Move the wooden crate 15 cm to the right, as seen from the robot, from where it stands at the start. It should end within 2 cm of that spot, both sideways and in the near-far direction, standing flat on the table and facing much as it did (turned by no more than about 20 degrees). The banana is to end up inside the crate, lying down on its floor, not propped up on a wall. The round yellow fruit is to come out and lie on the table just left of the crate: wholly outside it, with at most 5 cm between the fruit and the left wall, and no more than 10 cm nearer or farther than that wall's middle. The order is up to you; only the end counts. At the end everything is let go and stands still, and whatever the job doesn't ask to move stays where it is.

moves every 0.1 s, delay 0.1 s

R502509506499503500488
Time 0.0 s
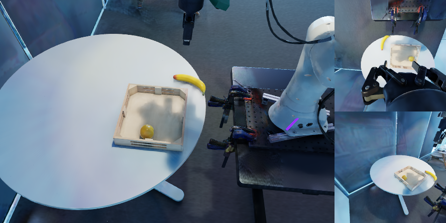C553 R520633423499599512490511401083e636542392

R505518511499506500488
R507529519498508500491
R508537524498508501500
R508541527498508502500
R508542527498508502500
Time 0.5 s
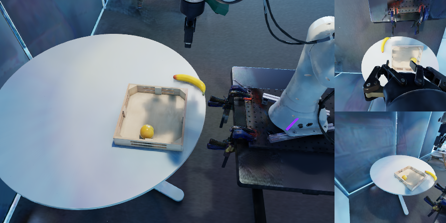C553 R523643429501600510484510402071e634541393

R509542527498508502500
R509542527499508502500
R505530521499505502500
R505530521500505501500
R505531523500505501500
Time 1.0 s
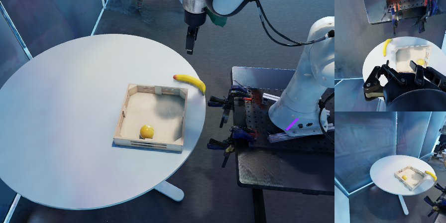C553 R527657437501600507476507403071e628541395

R507537526500506501500
R506530522500505501500
R506532523500505501500
R506533524500504502500
R507537527499505502500
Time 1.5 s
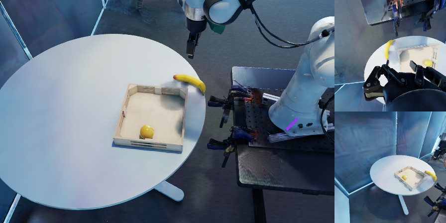C553 R529668444501600506469506405071e621541398

R506530522499504501500
R506532522499504501500
R505535521499504502500
R505540523498505502500
R504532518498504502500
